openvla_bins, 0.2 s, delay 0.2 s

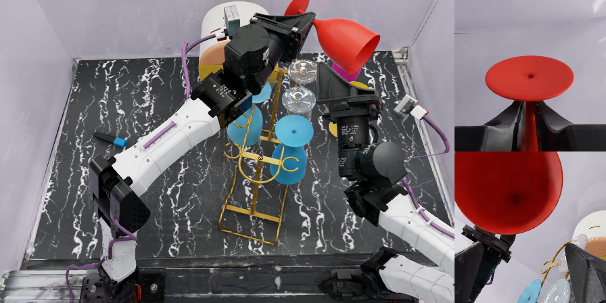R 199 -147 706, -1 -100 9, 45 8 89, 91. L 154 -258 719, 46 -80 38, -6 -46 -89, 10. Camera 951, -3 -51 -86

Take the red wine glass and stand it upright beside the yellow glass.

131 122 128 128 128 128 255 128 128 128 128 128 128 0
